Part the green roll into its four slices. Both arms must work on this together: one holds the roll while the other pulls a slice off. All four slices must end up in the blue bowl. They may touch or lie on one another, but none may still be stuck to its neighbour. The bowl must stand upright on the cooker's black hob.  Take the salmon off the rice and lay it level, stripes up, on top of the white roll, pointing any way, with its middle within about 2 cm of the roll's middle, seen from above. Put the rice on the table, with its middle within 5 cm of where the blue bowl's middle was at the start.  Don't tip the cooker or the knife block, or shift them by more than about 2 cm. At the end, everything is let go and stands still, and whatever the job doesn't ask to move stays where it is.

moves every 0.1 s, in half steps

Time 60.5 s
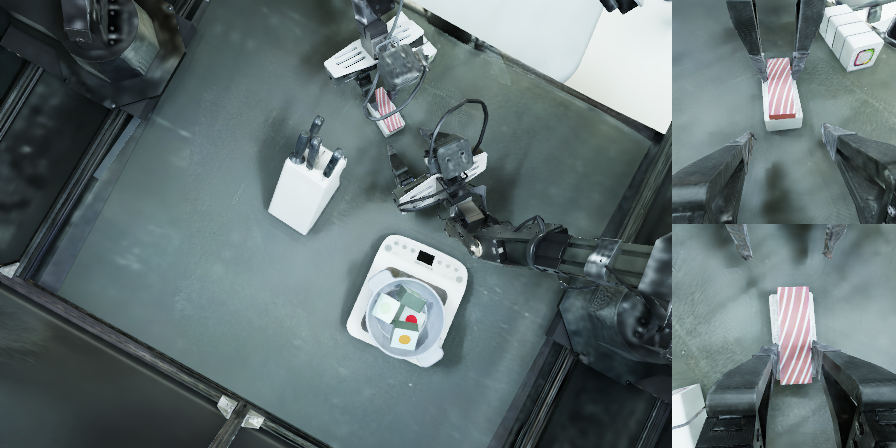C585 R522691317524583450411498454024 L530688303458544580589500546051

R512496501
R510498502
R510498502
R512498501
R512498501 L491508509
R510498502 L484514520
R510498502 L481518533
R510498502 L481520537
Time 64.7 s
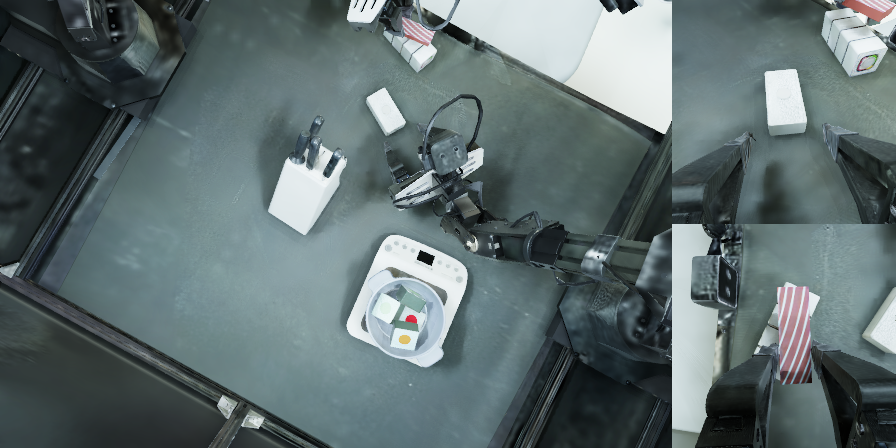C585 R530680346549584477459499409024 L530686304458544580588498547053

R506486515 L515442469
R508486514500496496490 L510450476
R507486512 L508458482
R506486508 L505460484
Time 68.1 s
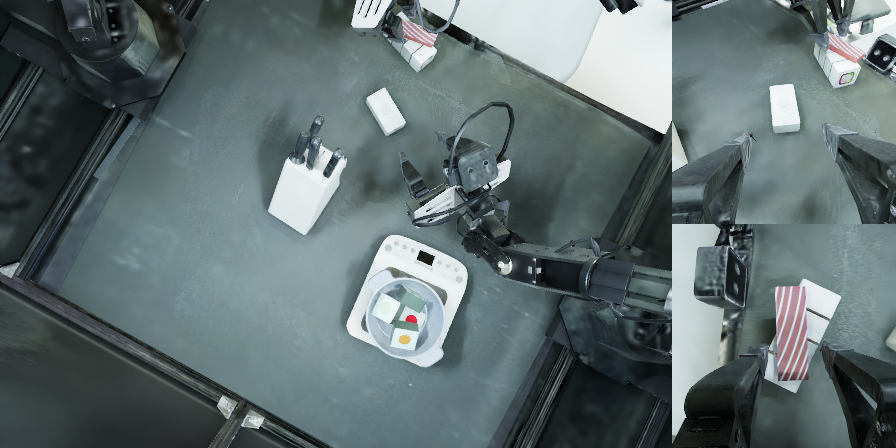C585 R532686348552583479461501408040 L533672296458544580588500547053

R497506495
R498504496
hold
R497488499
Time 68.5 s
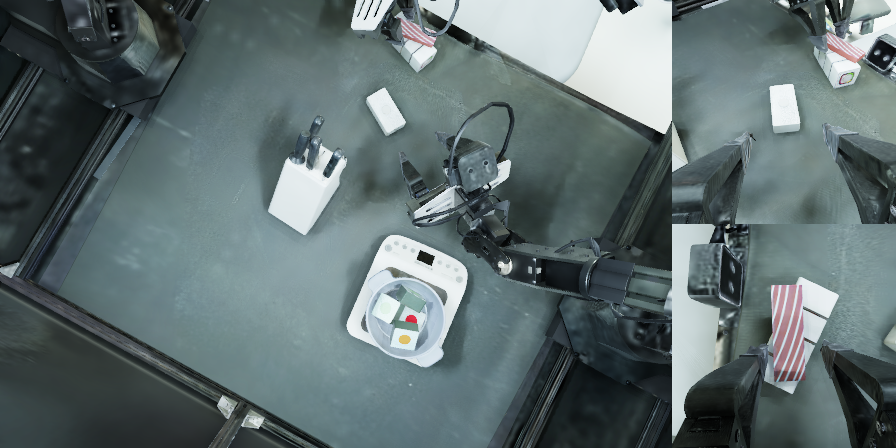C585 R531687347551584479461500408040 L533672296458544580588500547053

R498474501
R497454504
R497434506
R494414510502502495500
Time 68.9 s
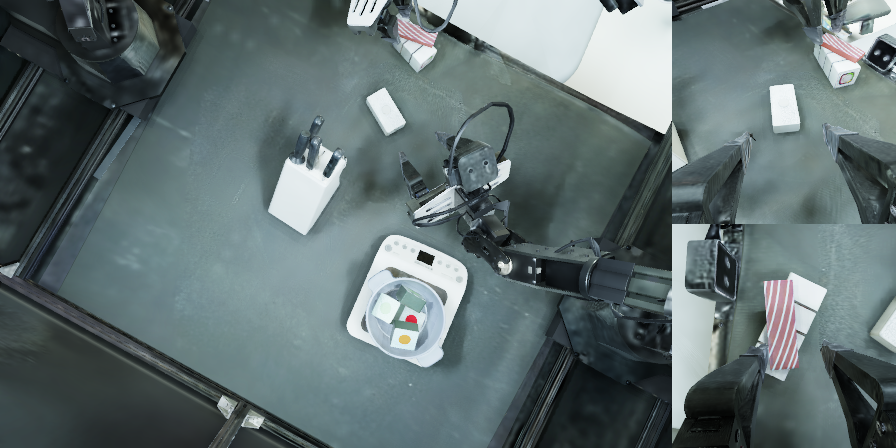C585 R529683346548585478461498408040 L533672296458544580588500547053

R493404513502502495500
R494406519502500492500
R493414522502498492500
R496426522502496492500
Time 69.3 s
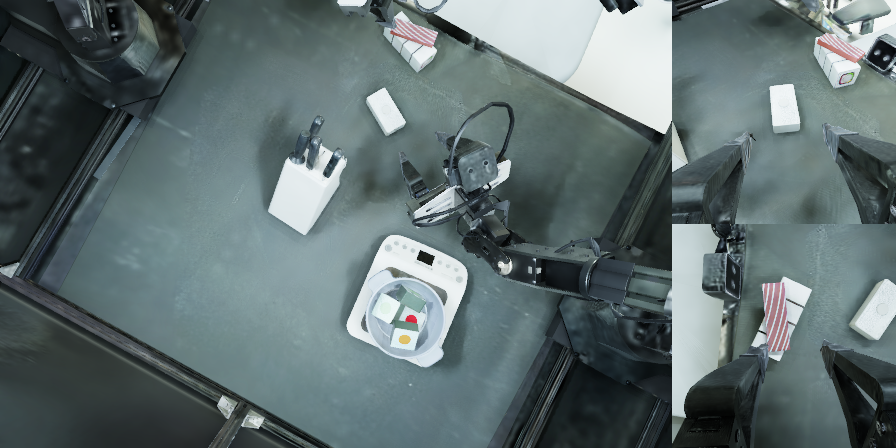C585 R526671347548585477460498408040 L533672296458544580588500547053

R498436522502498495500
R503454519502498495500
R507466517502498495500
R512474514501496493500
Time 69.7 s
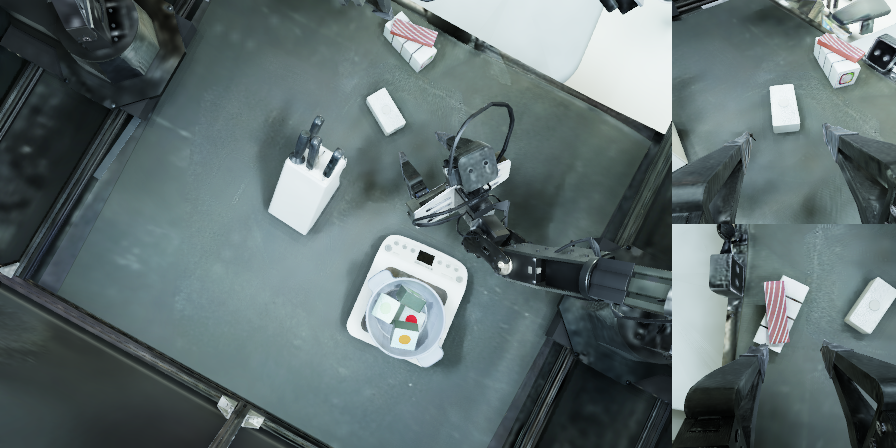C585 R524667348548585477459498409040 L533672296458544580588500547053

R511478512501496493500
R511476512501496493500
R512476514501496493500
R510480510502498495500
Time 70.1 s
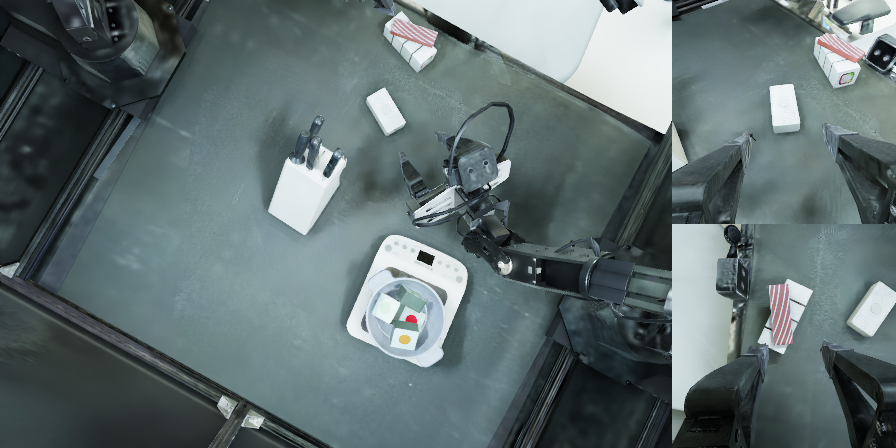C585 R525665349550584478461499408040 L533672296458544580588500547053

R506490506
R502494504
hold
hold
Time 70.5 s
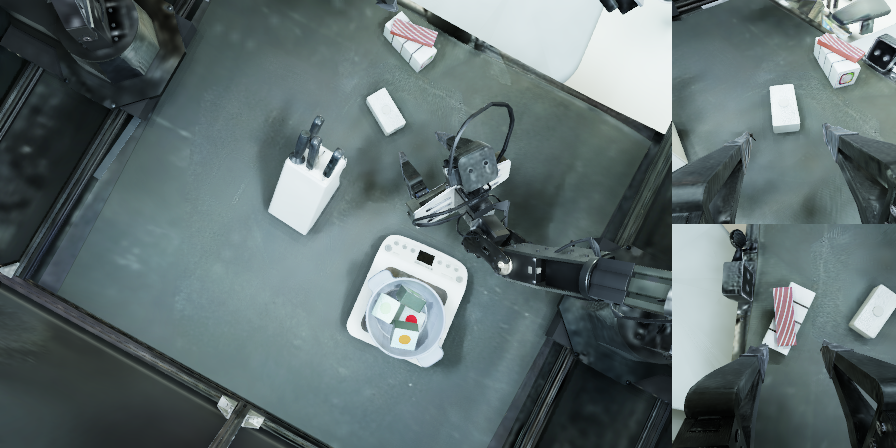C585 R525664349551584478461500408040 L533672296458544580588500547053

hold
hold
hold
hold
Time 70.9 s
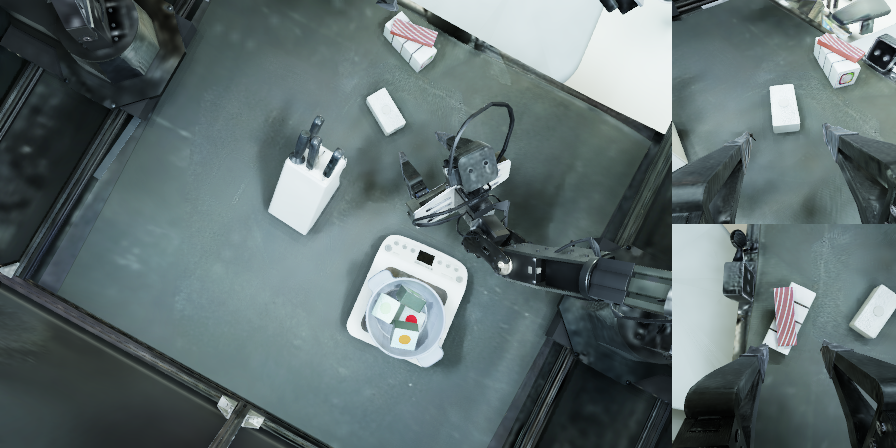C585 R526664349551584479461500408040 L533672296458544580588500547053

hold
hold
hold
hold
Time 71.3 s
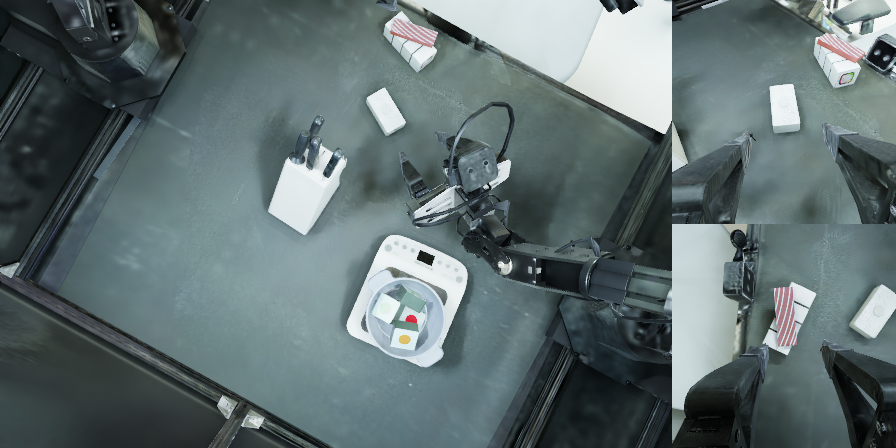C585 R526664349551584479461500408040 L533672296458544580588500547053

hold
hold
hold
hold
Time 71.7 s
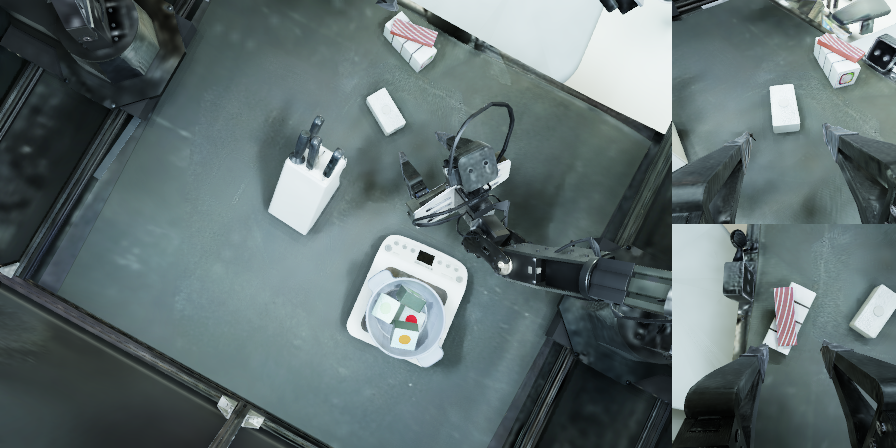C585 R526664349551584479461500408040 L533672296458544580588500547053

done
